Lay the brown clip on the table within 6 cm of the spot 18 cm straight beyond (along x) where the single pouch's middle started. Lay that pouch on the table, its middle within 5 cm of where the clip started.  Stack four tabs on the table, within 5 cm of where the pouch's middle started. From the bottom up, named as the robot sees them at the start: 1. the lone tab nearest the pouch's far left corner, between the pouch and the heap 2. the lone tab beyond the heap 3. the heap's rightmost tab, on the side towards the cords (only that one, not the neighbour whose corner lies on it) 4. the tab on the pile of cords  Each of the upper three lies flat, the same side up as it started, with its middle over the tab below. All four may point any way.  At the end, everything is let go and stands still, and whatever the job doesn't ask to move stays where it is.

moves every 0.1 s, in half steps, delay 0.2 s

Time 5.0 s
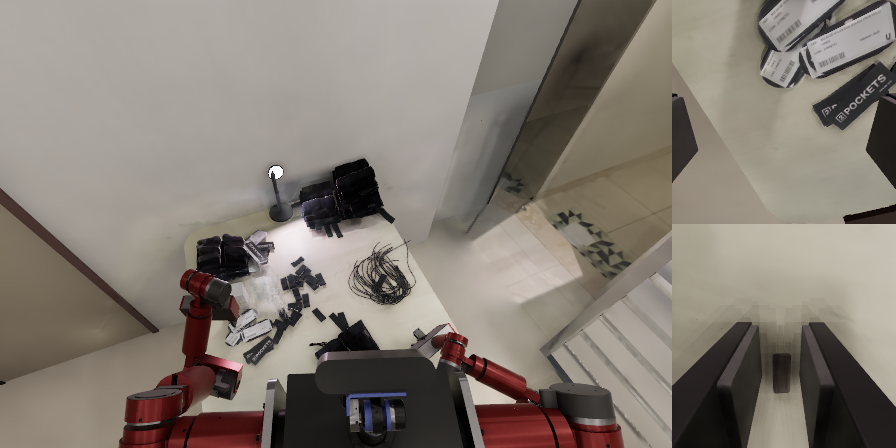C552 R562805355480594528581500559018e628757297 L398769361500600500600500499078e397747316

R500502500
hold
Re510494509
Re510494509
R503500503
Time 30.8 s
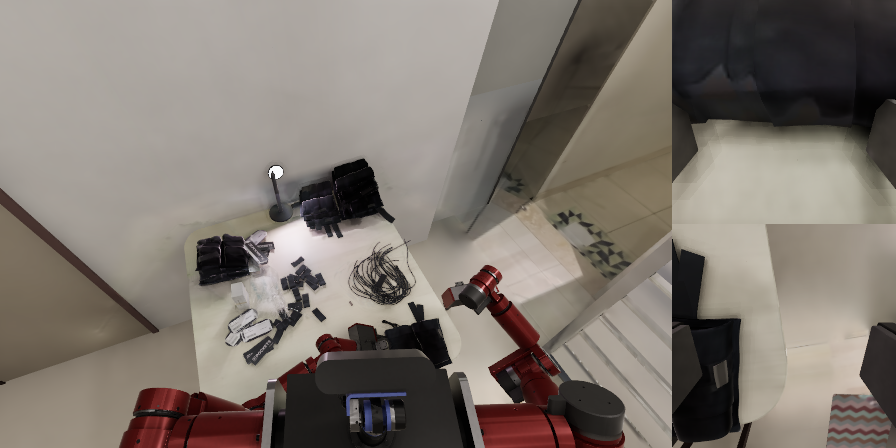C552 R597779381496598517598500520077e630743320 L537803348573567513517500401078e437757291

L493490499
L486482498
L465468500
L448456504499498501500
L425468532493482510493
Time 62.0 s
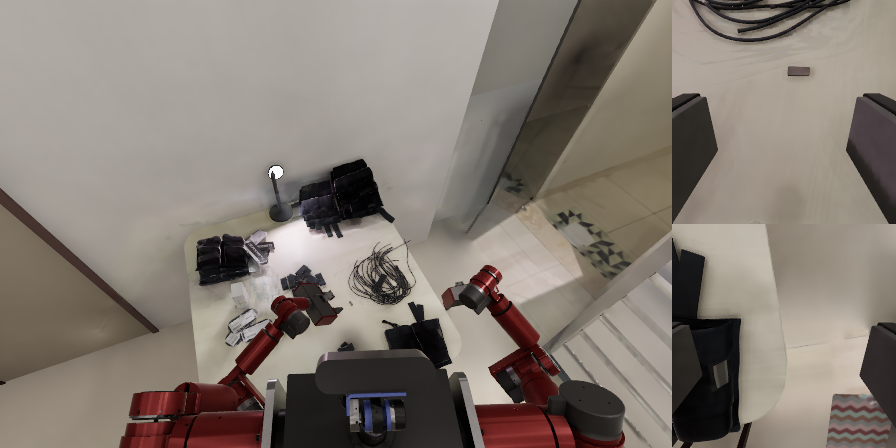C552 R597779381496598517598500520077e630743320 L489793393556573539555501417063e418755307

L455502602508484485508
L463512582505492494500
L470522562
L479516543
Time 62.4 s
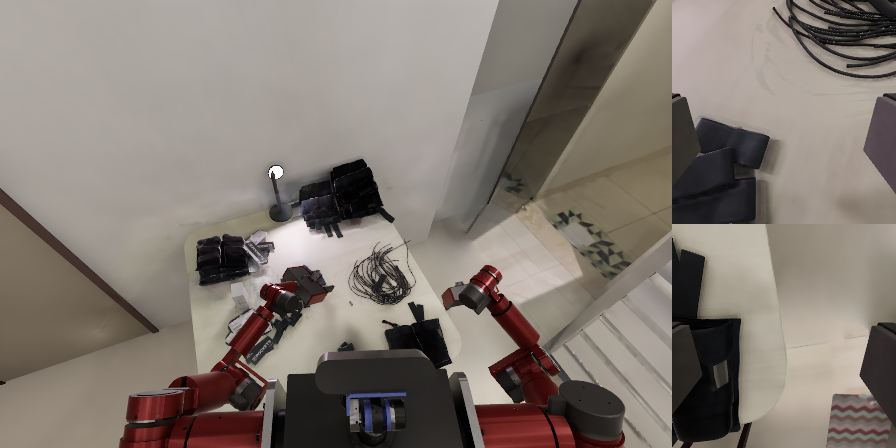C552 R597779381496598517598500520077e630743320 L479794416559564549564500423076e415748317

L487510526
L495504512
hold
hold
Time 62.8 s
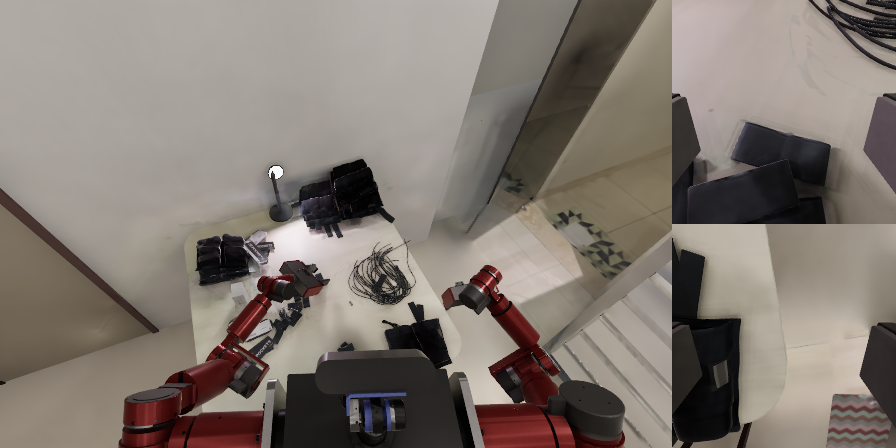C552 R597779381496598517598500520077e630743320 L476797423558564550565501424076e414743323

hold
L501510501500502500500
L504518504500506500500
L504526504500506500500
L504530504500504500500
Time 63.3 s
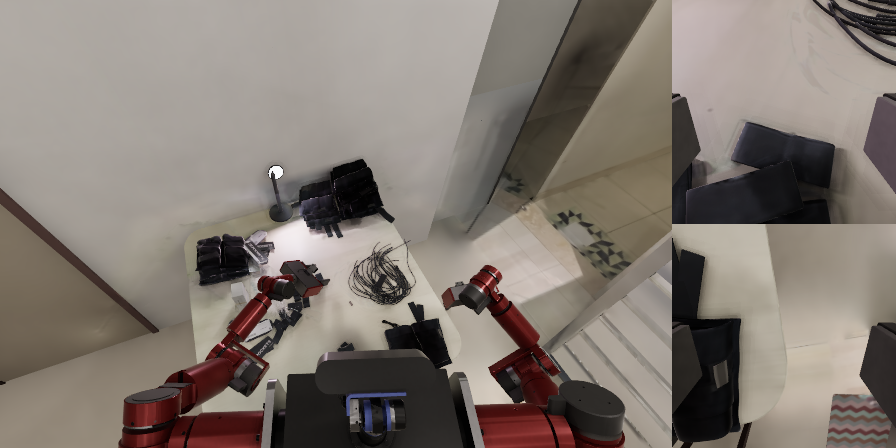C552 R597779381496598517598500520077e630743320 L477798423559564549563500423076e414742324

L501520501
L499508501
L500504500
hold
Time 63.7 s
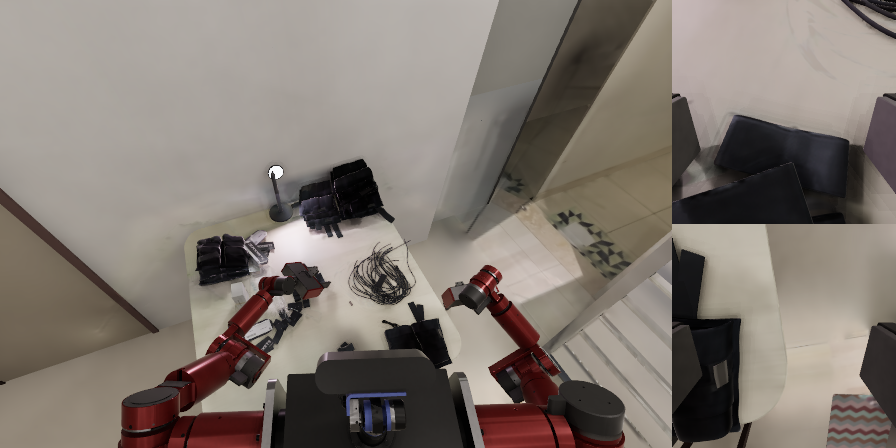C552 R597779381496598517598500520077e630743320 L477804423560564547561500421076e415738328

hold
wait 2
L500502500
hold
hold
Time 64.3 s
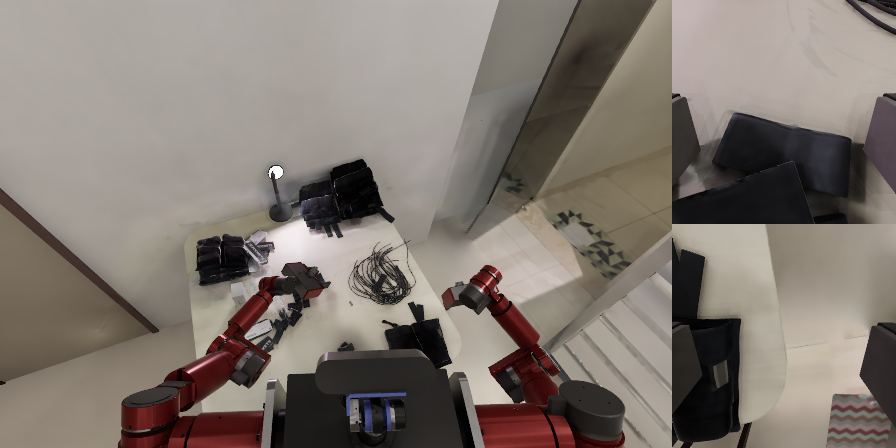C552 R597779381496598517598500520077e630743320 L477804423560564547561500421076e416737328

hold
hold
hold
L500502500
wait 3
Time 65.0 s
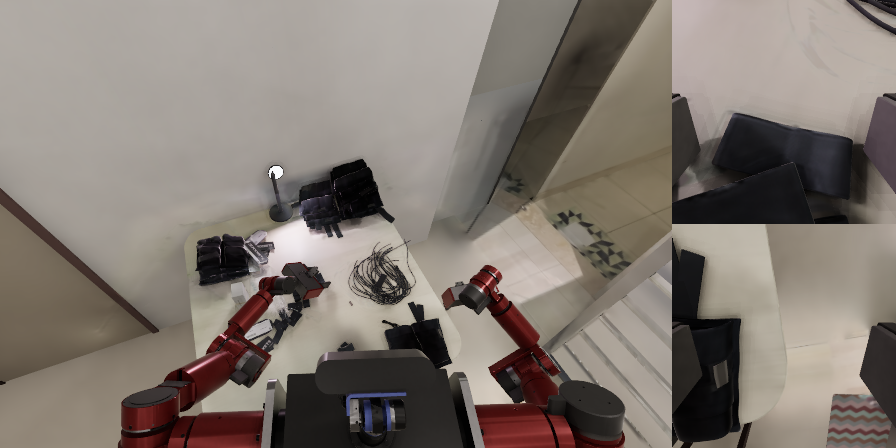C552 R597779381496598517598500520077e630743320 L477804423560564547561500421076e416737328

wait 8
L500500500
L500498500
L500498500500500500479
L500500500500500500479
L500500500500500500493
hold
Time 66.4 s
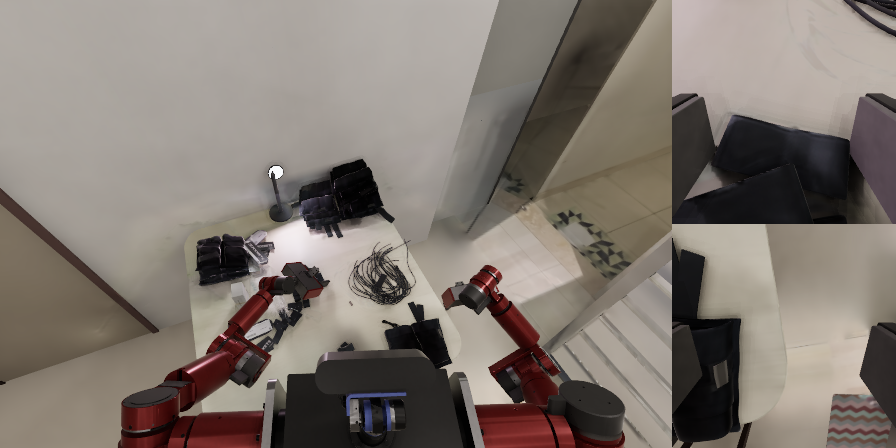C552 R597779381496598517598500520077e630743320 L477803423560564547561501421060e416737328

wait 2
L510496504500500500506
L519492509
L516478506
L507468504
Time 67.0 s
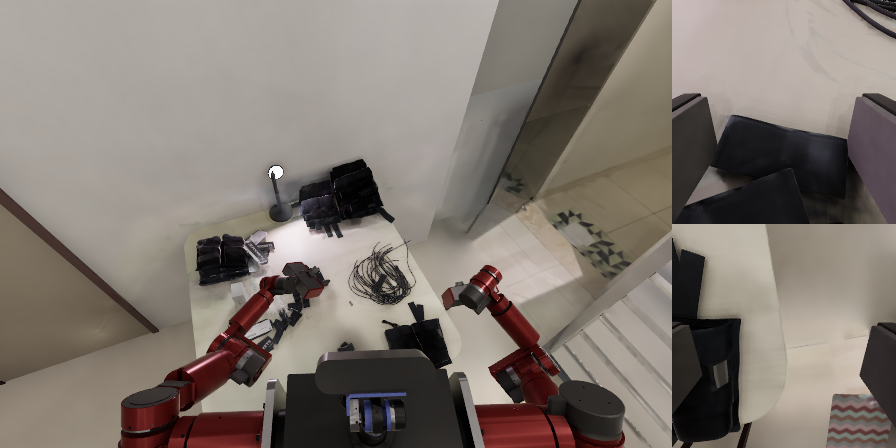C552 R597779381496598517598500520077e630743320 L479803424560564547561500421059e416736329

L500486500
L500498500
hold
hold
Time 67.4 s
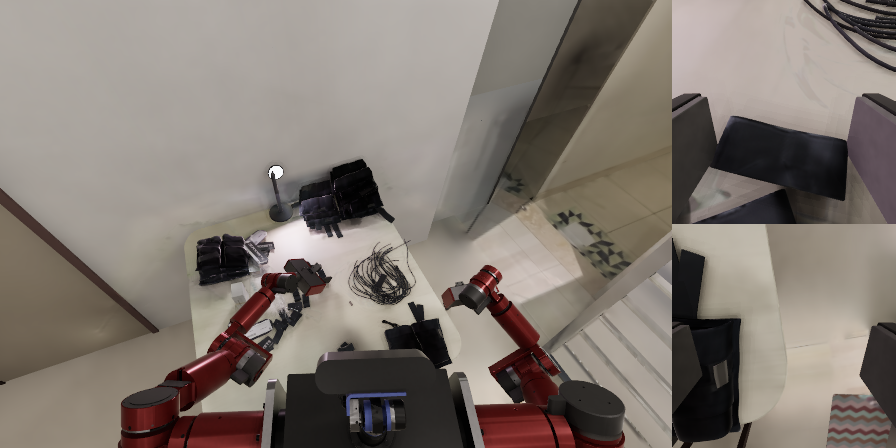C552 R597779381496598517598500520077e630743320 L480799425560564547561501421059e417736329

hold
L503498494
L504498490
L506502478500502500500
L509502470
L512504457499504499500
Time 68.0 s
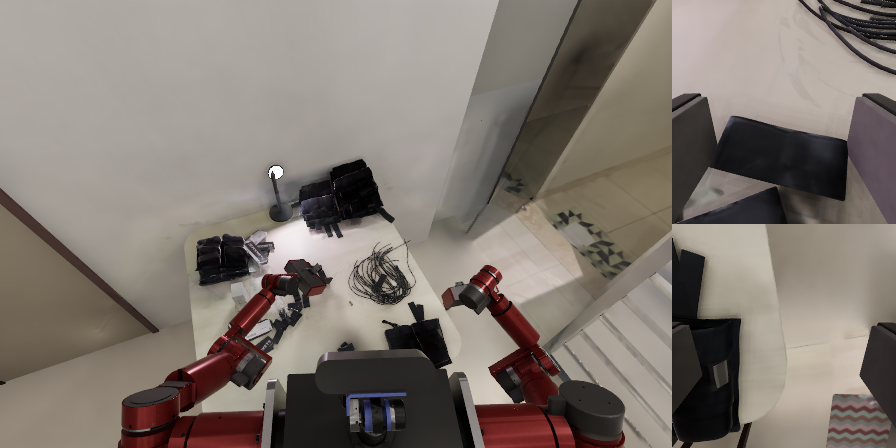C552 R597779381496598517598500520077e630743320 L481799423561564547561501421059e416739326

L516504444
L520504434500506500500
L524504424500508500500
L523502421500506500500
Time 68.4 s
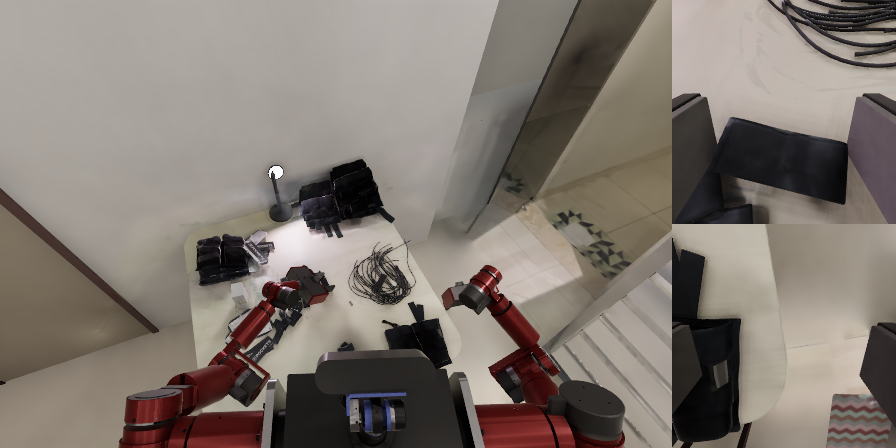C552 R597779381496598517598500520077e630743320 L484798413562564545559500419059e415747318

L523504418500506500500
L526504418499506499500
L526504418499506499500
L526502418500506500500
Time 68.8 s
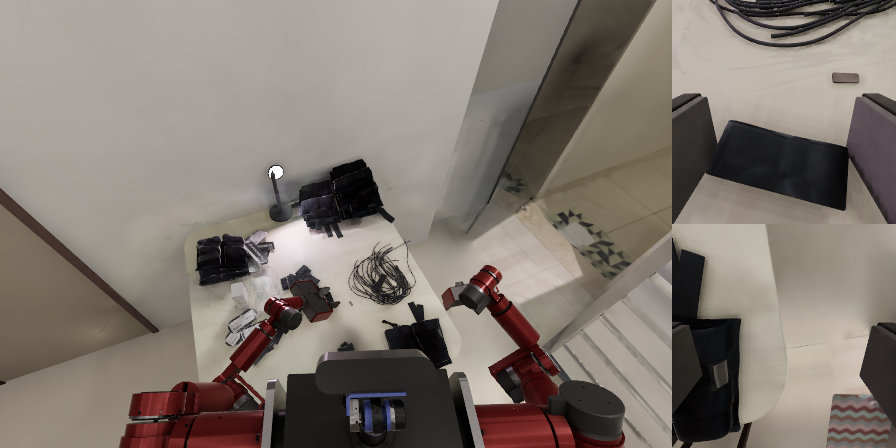C552 R597779381496598517598500520077e630743320 L489798396564564542554501416059e414756305

L525502417500506500500
L526502418499508499500
L526504418499508499500
L525502420500506500500
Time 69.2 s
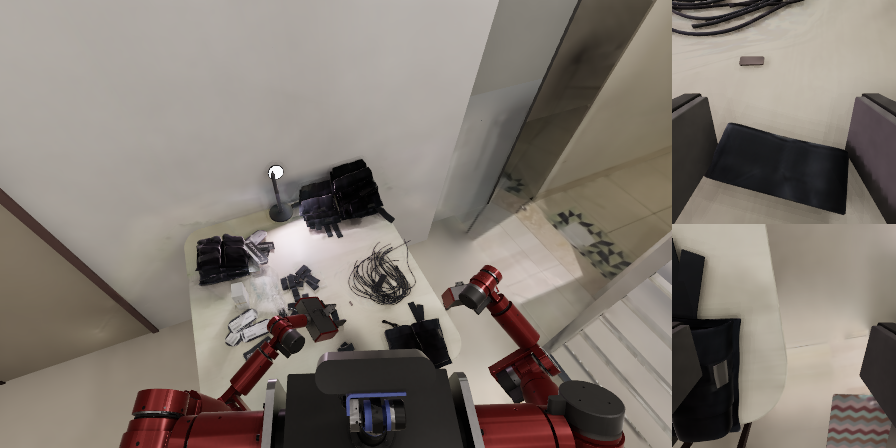C552 R597779381496598517598500520077e630743320 L495798379566564539550501413058e415762292

L523502421500506500500
L522502431
L520504440497504500500
L515506451
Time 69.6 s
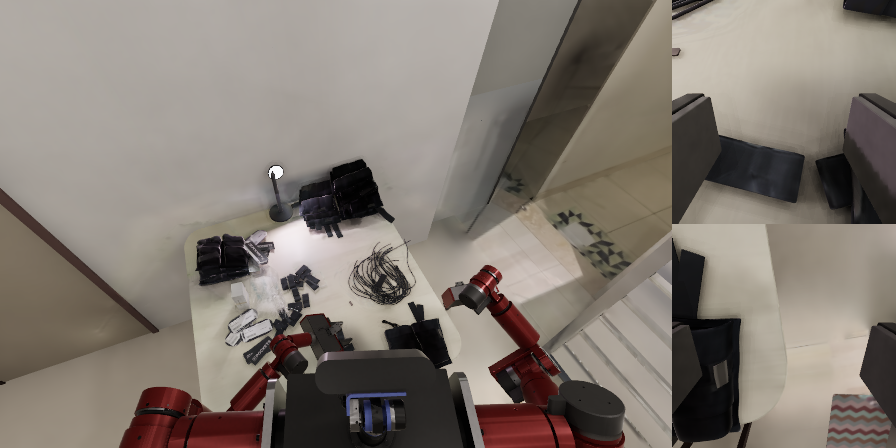C552 R597779381496598517598500520077e630743320 L500799361568564536546501411056e416765280

L500500500
L500500500
L501500493
L503502494
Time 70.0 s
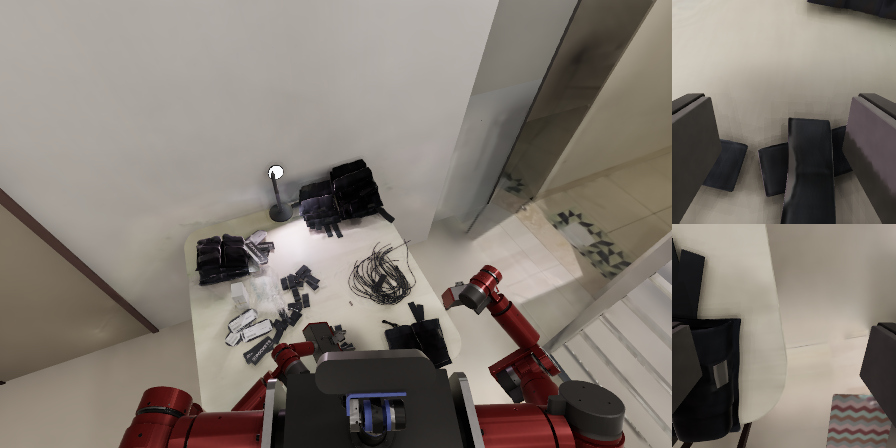C552 R597779381496598517598500520077e630743320 L502799356568564534545501410056e417766276

hold
hold
R490502499 L500490500500500500515
R481502497 L500480500500500500515
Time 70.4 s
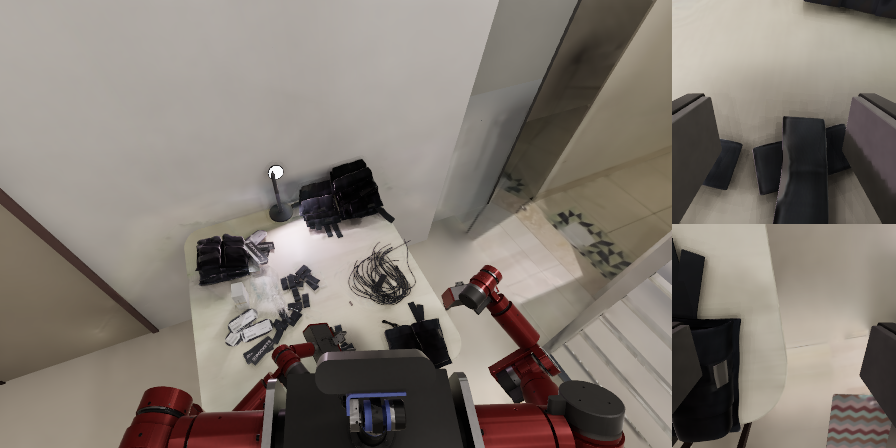C552 R597779381496598517598500520077e629744320 L502799355569564534545500410056e417766275

R459506495503500500500 L492460506
R439508493 L482444511499498501500
R414510487504498501500 L450450530492486512508
R396512486 L424458547485474519507
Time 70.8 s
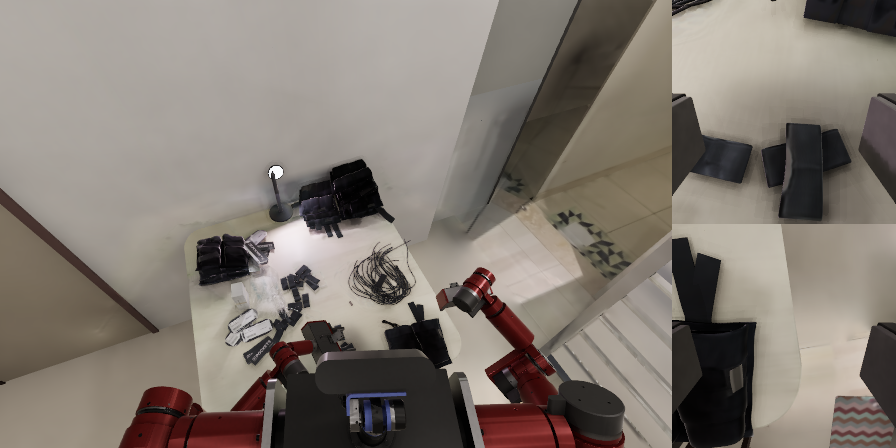C552 R590780381497598518598500520077e626744321 L500793356568565534545500411071e418765277

R387516484504498501500 L415464555484472518500
R385514484506498503500 L408468559484474518500
R383514483506496503500 L404470561484472521500
R382514484507496501500 L405470559484472521500
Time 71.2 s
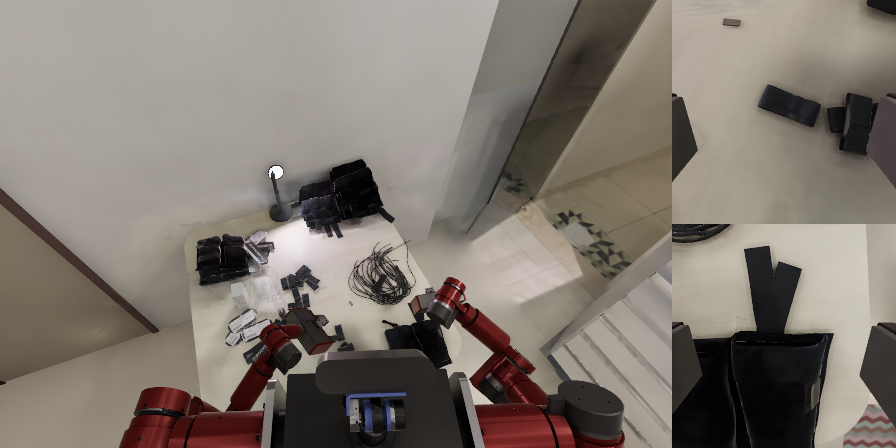C552 R565783378495597523598500520077e611746321 L480785366549580535562496422078e421762289

R383514483509498502493 L409470558485474519500
R383514483511498502493 L412470558485474519500
R383514483513496504491e421498474 L427476547488480516500
R383514483513496504493e421496471 L442480539492484512500
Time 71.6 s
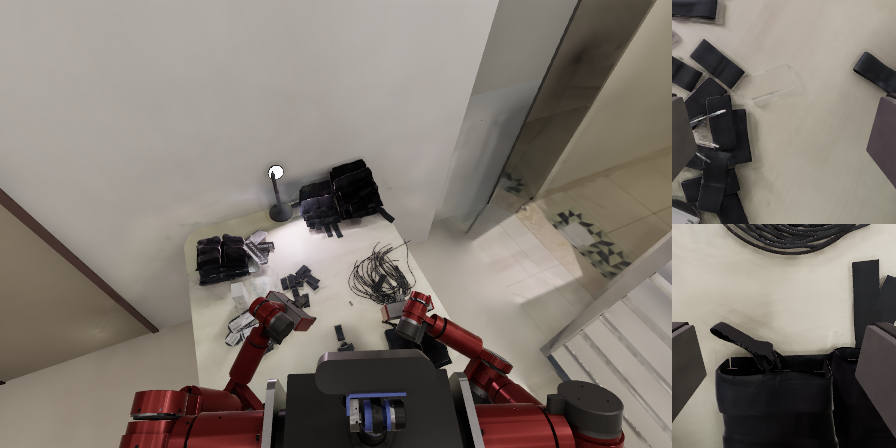C552 R543786375494596529598500521072e598746319 L462781376530590533576498435078e422757302

R382514478513498504490 L461488524493488507500
R385512481514498502492 L478490515496494504500
R389516482514496502491 L490496508
R393518483513496504492 L497498503
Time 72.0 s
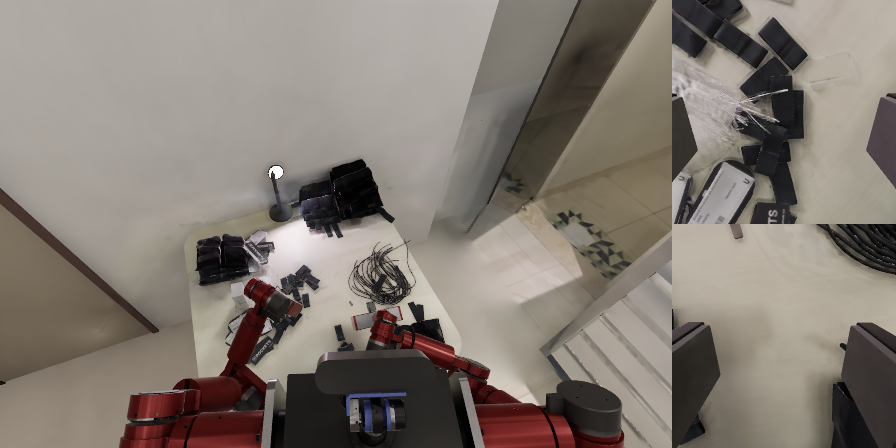C552 R515790372491591540597500523058e580743313 L450777383519594529583500444078e421752311

R417526487507498501500
R437530489
R459522492
R477512495
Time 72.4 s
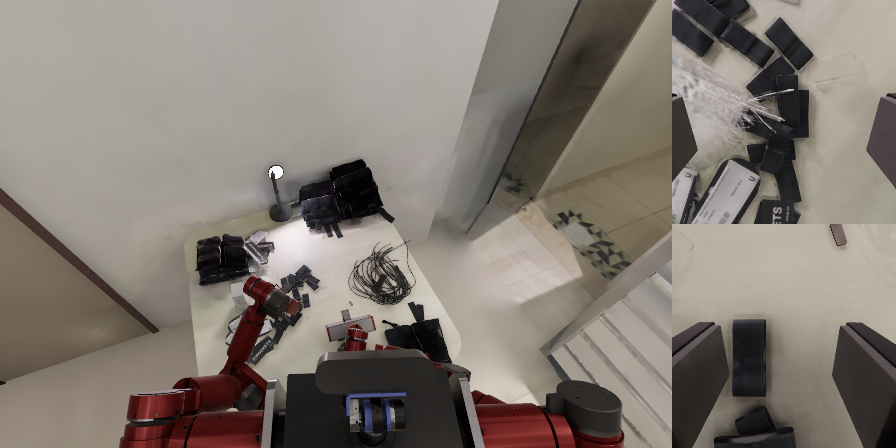C552 R498795370489588545597500524050e568738309 L450777384519594529583500444078e421751312

R490504499e496490507 Le510500495
Re503496511 Le510500495
R502498504
hold
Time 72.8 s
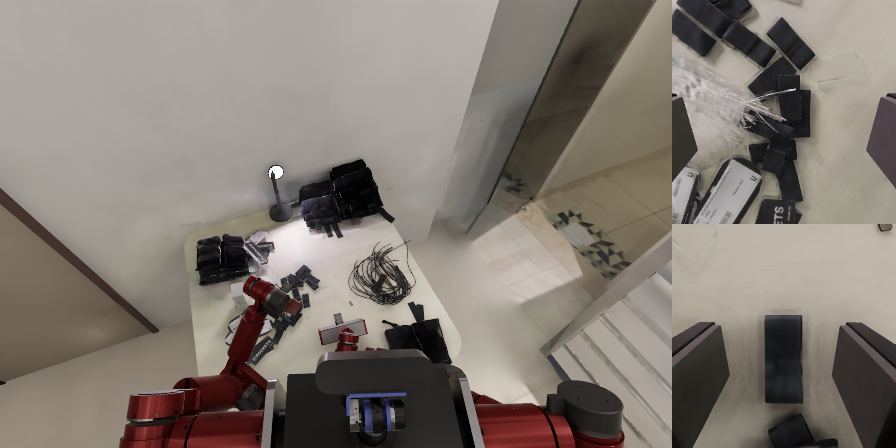C552 R494797369489588545597500524050e563734308 L450777384519594529583500444078e422751312

hold
hold
R499510501501500501486
R497520503504498501486
R500530503504498501500
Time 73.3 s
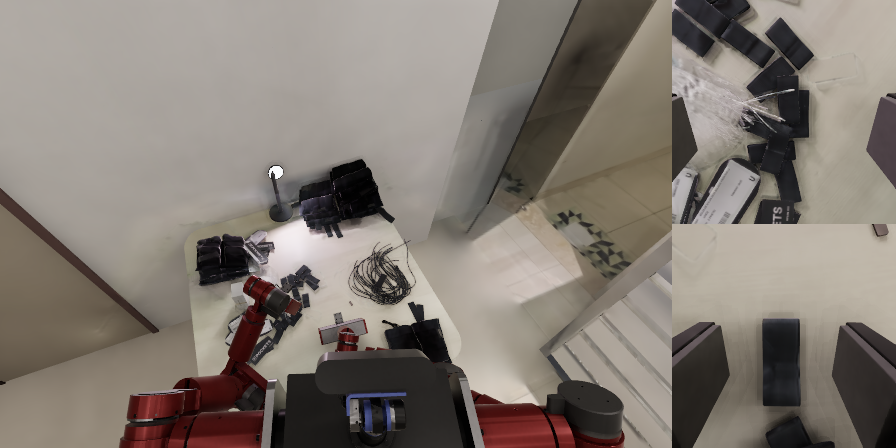C552 R493798369488588546597500524045e563734308 L450777384519594529583500445078e422751312

R501534501504498501500
R503524500
R503514500e503494511
R500506500e503494514
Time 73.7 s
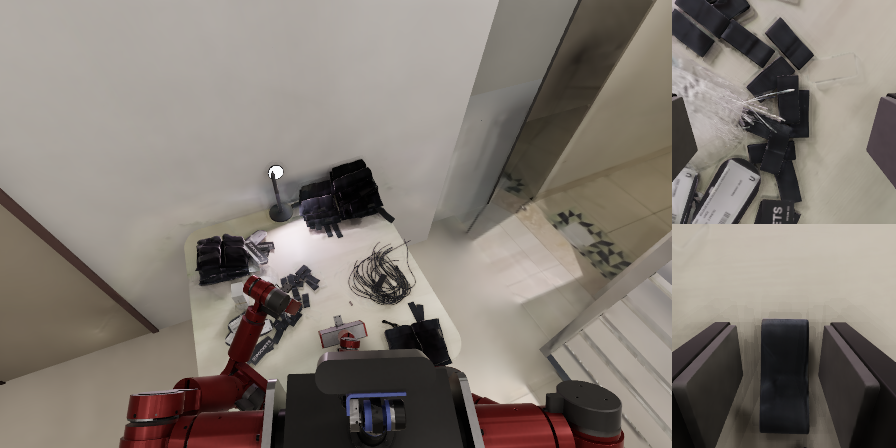C552 R493803369487586548597500526037e564736307 L450777384519594529583500444078e422751312

R503498506
hold
hold
hold
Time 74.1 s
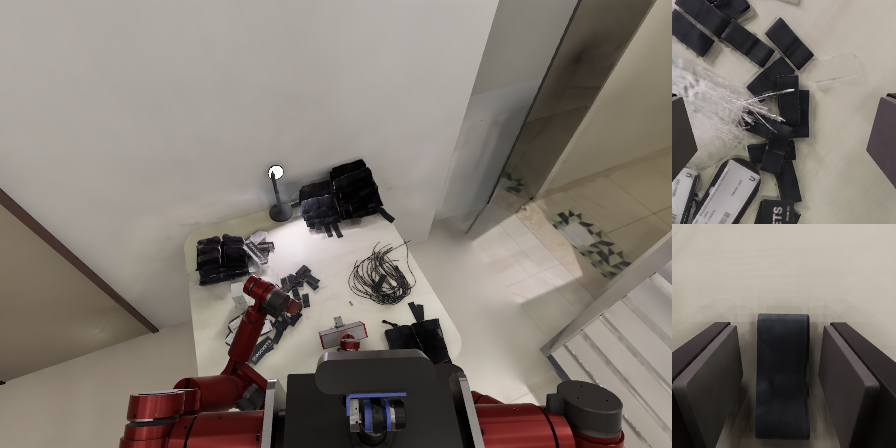C552 R493805369487586548597500526037e564736308 L450777384519594529583500444078e422751312

R501502501
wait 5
R500502500
R500504500
hold
R500500500
R500500500
hold
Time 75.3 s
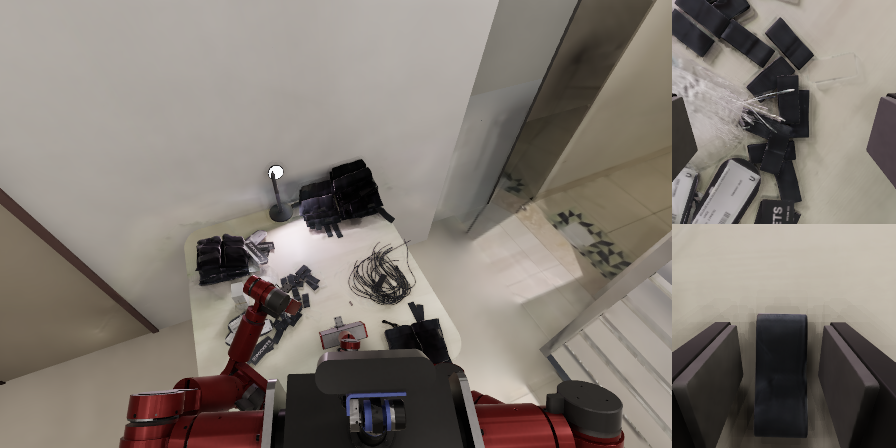C552 R493804369487586549597500526037e564736308 L450777384519594529583500444078e422751312

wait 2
R497502500
R497502500500500500481
R500500500500500500481
R500500500500500500494
hold
